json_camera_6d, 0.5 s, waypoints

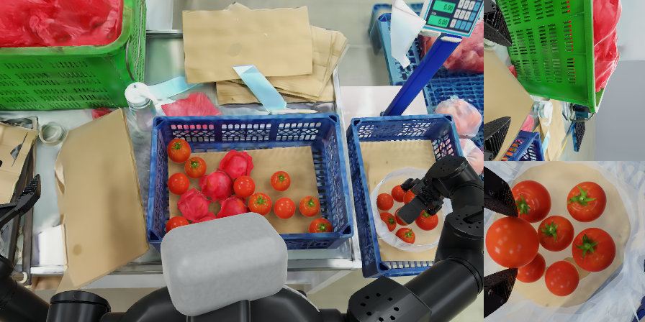R 553 125 1353, 12 25 96, -66 -70 27, 71. L -493 11 953, 33 -74 59, 94 31 -13, 92. Camera 1397, 1 -38 -92
{"right": {"position": [0.553, 0.125, 1.353], "rotation": [-0.742, 0.665, -0.085, -0.660, -0.703, 0.265], "gripper": 0.071}, "left": {"position": [-0.493, 0.011, 0.953], "rotation": [0.082, -0.596, -0.799, 0.942, 0.308, -0.133], "gripper": 0.092}}

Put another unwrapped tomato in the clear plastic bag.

{"right": {"position": [0.554, 0.126, 1.359], "rotation": [-0.743, 0.664, -0.085, -0.659, -0.703, 0.268], "gripper": 0.068}, "left": {"position": [-0.493, 0.011, 0.953], "rotation": [0.082, -0.596, -0.799, 0.942, 0.308, -0.133], "gripper": 0.092}}
